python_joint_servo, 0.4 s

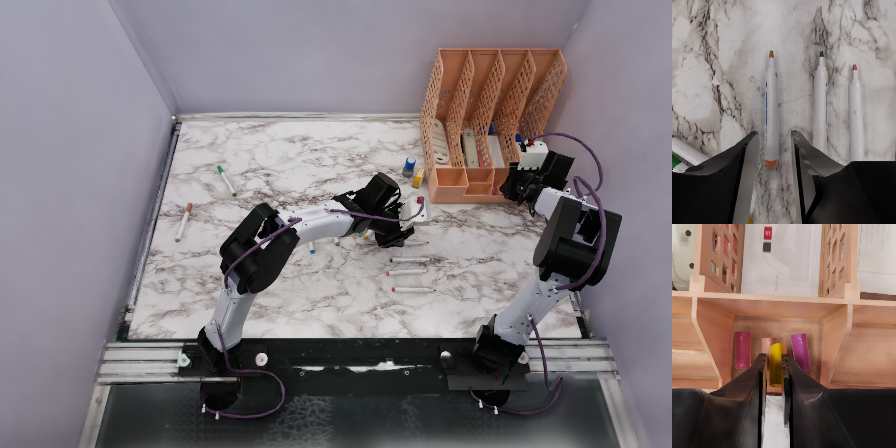R joints -23 108 63 5 -21 -16, 454 -444 57, 78 5 -62, 5 -100 -2, 11. L joints -49 121 83 -9 29 27, 297 -131 54, 3 -77 -64, -100 -4 0, 25. Camera -160 44 959, 48 -1 -88, -1 -100 0
right.servo_j([-0.408, 1.890, 1.099, 0.079, -0.361, -0.287])
right.gripper.move(0.011)
left.servo_j([-0.850, 2.106, 1.452, -0.155, 0.505, 0.471])
left.gripper.move(0.025)

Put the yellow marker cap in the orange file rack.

right.servo_j([-0.402, 1.906, 1.117, 0.119, -0.354, -0.287])
right.gripper.move(0.027)
left.servo_j([-0.828, 1.921, 1.389, -0.272, 0.521, 0.486])
left.gripper.move(0.026)
